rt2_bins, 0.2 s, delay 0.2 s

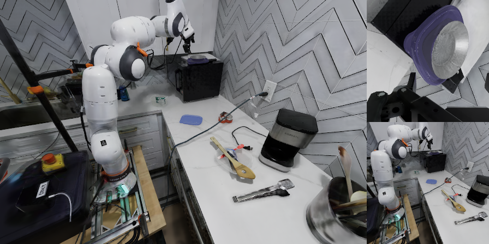R 656 416 456, 56 42 -71, 55 45 70, 87. Camera 121 -550 586, 35 74 -58, 90 -44 -1

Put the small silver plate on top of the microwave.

0 128 128 128 128 128 128 1
